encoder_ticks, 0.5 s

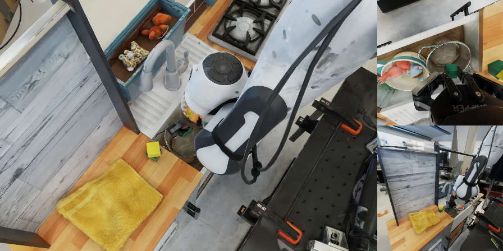R joints -2 66 5 -105 0 181 15, 599 49 102, 17 9 -98, 25 96 13, 31. Camera 401 295 948, 22 -28 -93, -79 -61 0
2022,2794,2107,850,2046,4108,2216,31

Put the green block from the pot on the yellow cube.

2130,2575,2051,680,2077,4076,2294,0
